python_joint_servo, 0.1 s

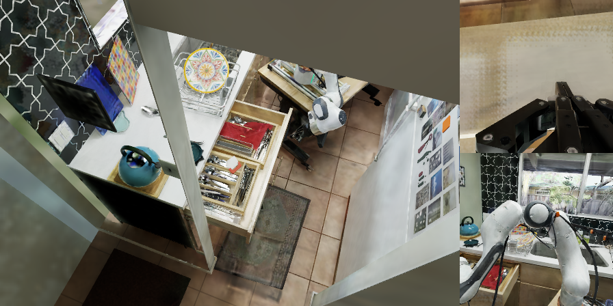R joints 19 27 30 -115 -54 112 149, 463 301 174, 29 -54 -79, 92 39 7, 0. Camera 1392 833 1693, -34 -39 -86, -75 66 -1
arm.servo_j([0.330, 0.480, 0.519, -2.004, -0.947, 1.959, 2.603])
arm.gripper.move(0.000)

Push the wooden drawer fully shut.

arm.servo_j([0.364, 0.545, 0.499, -1.963, -0.993, 1.901, 2.550])
